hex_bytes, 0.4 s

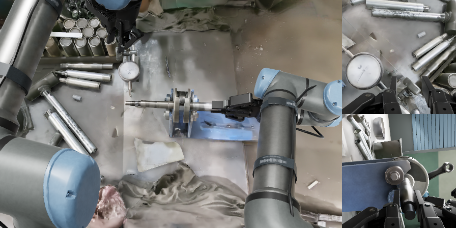R 128 854 301, -100 1 5, -1 -100 8, 21. L -139 810 463, -27 92 -27, -73 -1 69, 35. Camera 1048, 1 95 31, 100 -1 0

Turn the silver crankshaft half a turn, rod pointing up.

8047FA8017EE7F48D6FFA7F182E7FE7FE82284C98C
